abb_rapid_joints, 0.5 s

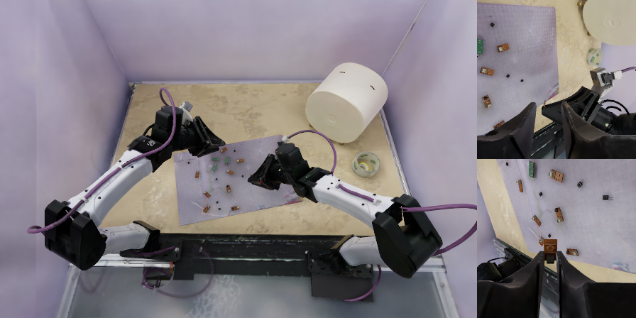R joints 41 79 41 -4 -12 61, 231 -18 109, 40 63 -66, -9 -69 -72, 13. L joints -21 70 54 -21 18 -55, 300 102 209, 59 -57 -58, 13 -64 76, 27. Camera -139 -23 915, 48 7 -87, 8 -100 -3
T_ROB_R: MoveAbsJ [40.7,79.0,40.8,-3.7,-12.4,61.1], vmax, fine, tool0;
T_ROB_R: g_MoveTo 12.7;
T_ROB_L: MoveAbsJ [-21.1,69.9,54.4,-21.0,18.2,-55.0], vmax, fine, tool0;
T_ROB_L: g_MoveTo 27.4;

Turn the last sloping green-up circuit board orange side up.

T_ROB_R: MoveAbsJ [53.3,91.4,57.2,-31.8,11.8,69.7], vmax, fine, tool0;
T_ROB_R: g_MoveTo 0.0;
T_ROB_L: MoveAbsJ [-24.0,83.9,78.1,-56.5,-2.0,-48.0], vmax, fine, tool0;
T_ROB_L: g_MoveTo 28.1;
